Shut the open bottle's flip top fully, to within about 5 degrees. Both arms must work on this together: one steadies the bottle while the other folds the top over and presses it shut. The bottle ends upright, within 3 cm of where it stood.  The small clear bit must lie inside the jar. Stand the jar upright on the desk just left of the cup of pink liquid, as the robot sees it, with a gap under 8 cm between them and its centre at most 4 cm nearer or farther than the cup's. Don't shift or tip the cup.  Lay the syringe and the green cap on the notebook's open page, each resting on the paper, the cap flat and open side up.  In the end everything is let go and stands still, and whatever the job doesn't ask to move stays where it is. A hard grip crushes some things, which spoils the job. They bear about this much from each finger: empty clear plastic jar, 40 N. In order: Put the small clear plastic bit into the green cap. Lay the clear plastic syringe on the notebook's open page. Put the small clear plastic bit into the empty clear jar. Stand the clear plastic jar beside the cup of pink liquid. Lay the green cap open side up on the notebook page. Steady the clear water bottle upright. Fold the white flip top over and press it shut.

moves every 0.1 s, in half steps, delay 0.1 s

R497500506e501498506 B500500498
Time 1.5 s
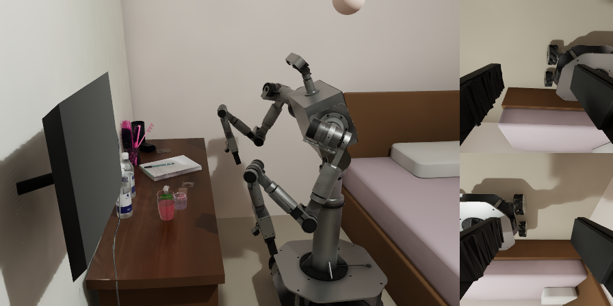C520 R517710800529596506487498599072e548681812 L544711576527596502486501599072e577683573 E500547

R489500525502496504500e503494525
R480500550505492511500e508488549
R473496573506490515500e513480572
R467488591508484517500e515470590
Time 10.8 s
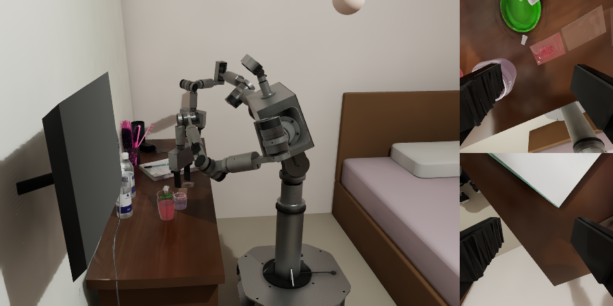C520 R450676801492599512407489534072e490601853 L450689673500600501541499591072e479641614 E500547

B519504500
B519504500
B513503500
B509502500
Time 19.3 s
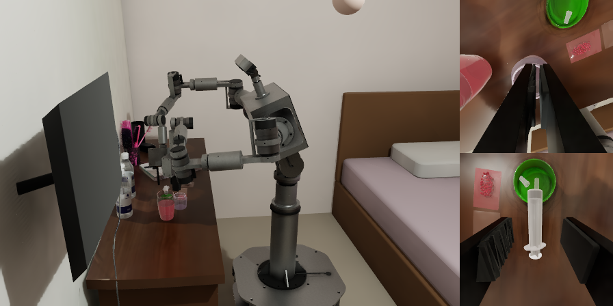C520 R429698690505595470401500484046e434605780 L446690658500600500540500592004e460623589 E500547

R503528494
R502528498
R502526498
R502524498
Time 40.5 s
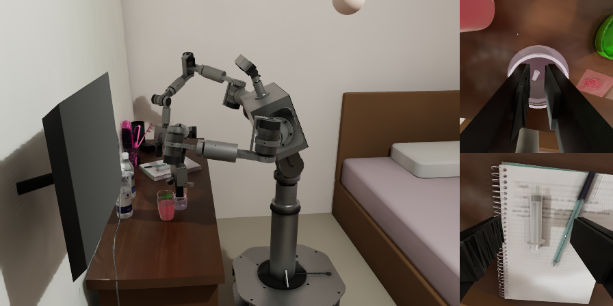C520 R417688751488599490438500578071e448583818 L449697654500600500467500594015e457601586 E500547

L498476502
L498480500500500500540
L500480500500500500540
L500488502500500500534
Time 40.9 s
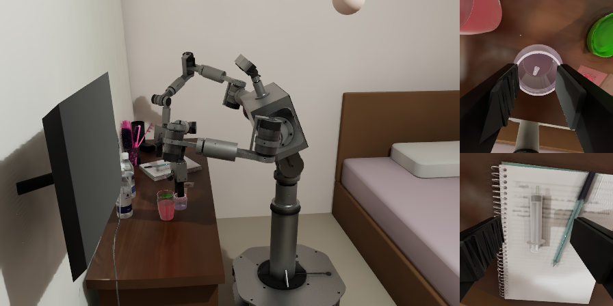C520 R417688751488599490438500578071e448583818 L449693654500600500467500594047e458599585 E500547

L500498502502500500517
hold
hold
hold
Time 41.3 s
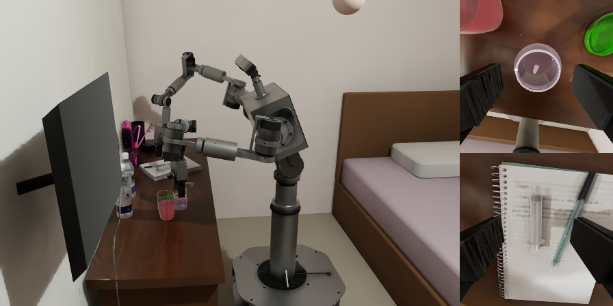C520 R417688751488599490438500578071e448583818 L449691654500600500467500594072e458599585 E500547

hold
L500508500
L500518500
L500522500
L500522500
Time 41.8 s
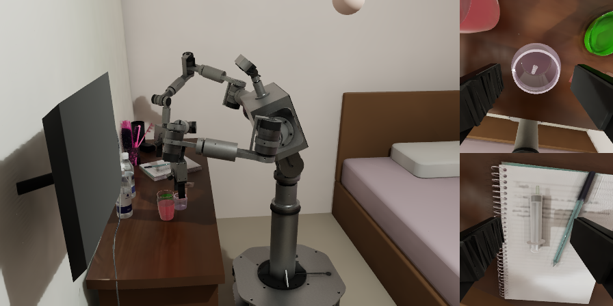C520 R417688751488599490438500578071e448583818 L449693654500600501467499594072e458599585 E500547

L500520500498498500500
L500518500
L500516500
L500516500
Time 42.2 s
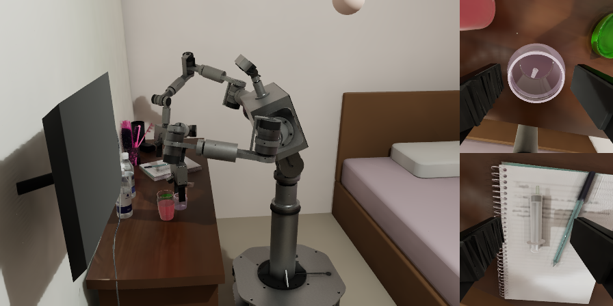C520 R417688751488599490438500578071e448583818 L449697654500600500466500594072e457601586 E500547

L502514500
L502512498
L500510500
L500506500500500498495
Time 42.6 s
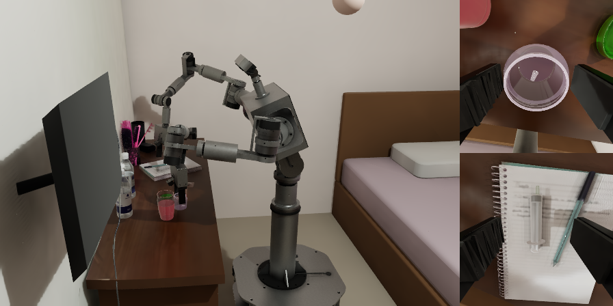C520 R417688751488599490438500578071e448583818 L449700654500600500466500594072e457603586 E500547

L500504500500500498495
L500502500500500500494
L500500500500500500494
L500500500500500500494
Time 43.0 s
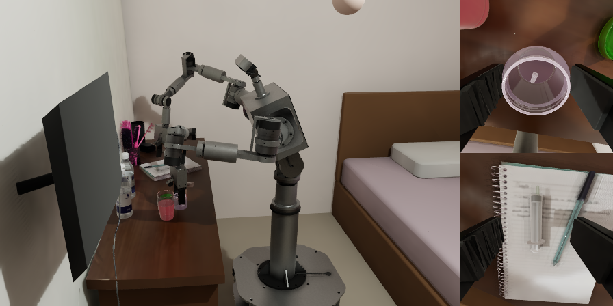C520 R417688751488599490438500578071e448583818 L449700654501600500466500594066e457603587 E500547

L500500500500500500494
L500500500500500500494
L500500500500500500495
L500502500500500500495
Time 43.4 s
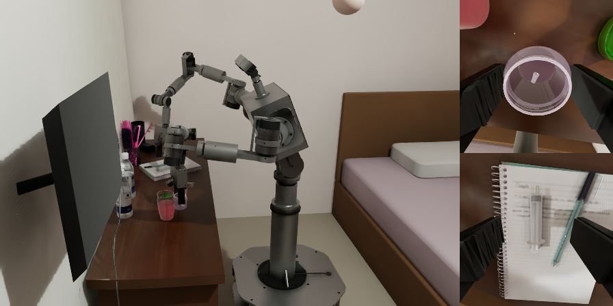C520 R417688751488599490438500578071e448583818 L449700654501600500466500594064e457603586 E500547

L500490500500500500507
L500476500
L500470500
L500484500
L500496502
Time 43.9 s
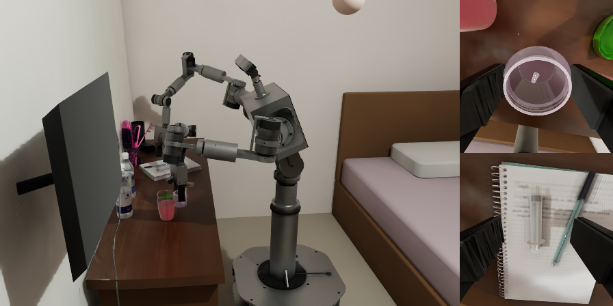C520 R417688751488599490438500578071e448583818 L449697654501600500466500594064e457601586 E500547

hold
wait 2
L505492491500496498500e499502488
L520466464501484492500e497502453
L536436432502470486500e499504409
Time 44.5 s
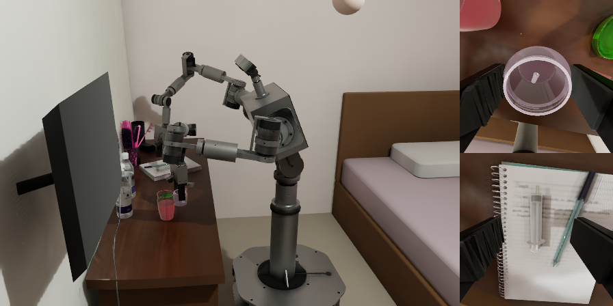C520 R417688751488599490438500578071e449583818 L451693651503600500461501592064e458601579 E500547

L541410404503460488500e506506376
L538398380503456492500e519508355
L532398367502456500500e533510355
L523412368501458506500e541512370
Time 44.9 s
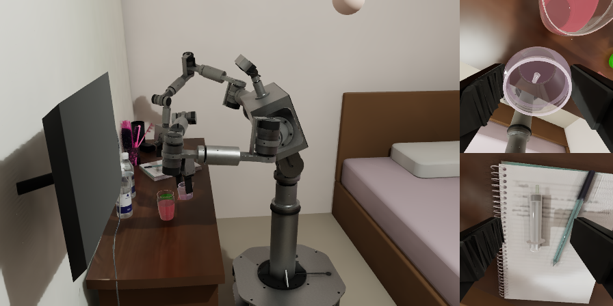C520 R417688751488599490438500578071e449583818 L459673626508600502434504575064e461602556 E500547

L515436389499466510500e542510398
L508464428499478508500e529504439
L503486472500492504500e513502475
L501498494
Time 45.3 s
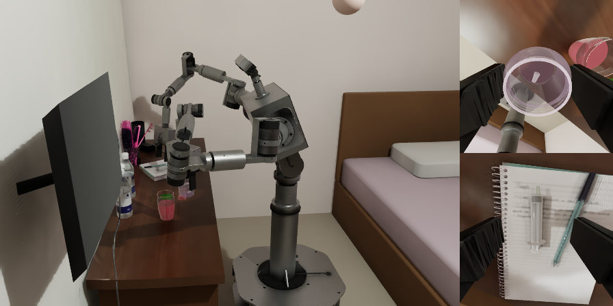C520 R416688750488599490438500578071e448583817 L462664610503600502423500563064e467604540 E500547

hold
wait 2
L486516502502496498500e500510500
L451558504504490498500e500536498
L418610494502482500500e504562497
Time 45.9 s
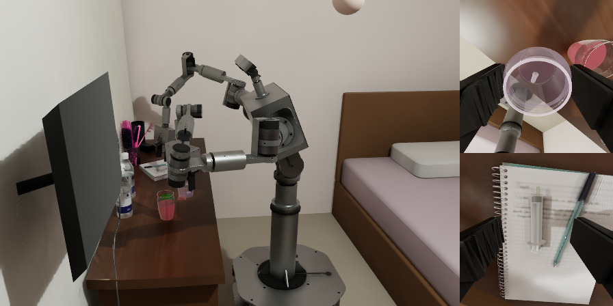C520 R416688750488599490438500578071e448583817 L459666611503600504421499561064e467606539 E500547

L407646471496480502500e509574495
L421646450490484501500e513568495
L455604454492490501500e511546495
L486544478e506520497
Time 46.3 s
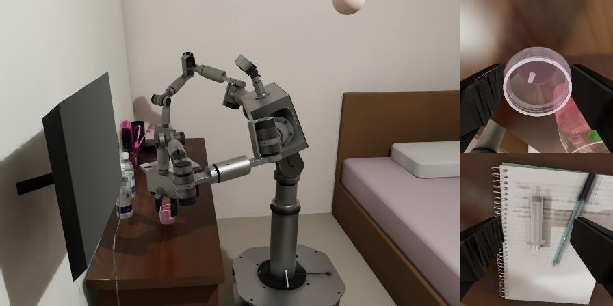C520 R416688750488599490438500578071e448583817 L441693604500600501414500551064e469618538 E500547

L500510496
hold
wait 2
L498512500
L498524498
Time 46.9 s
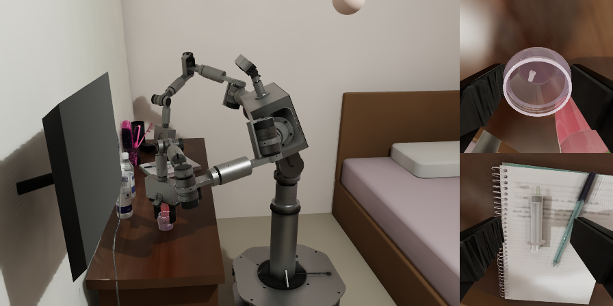C520 R416688750488599490438500578071e448583817 L440697603500600501414500550064e470621538 E500547

L500520498498500498500
L502514498
L502512500
L502508500500500500514
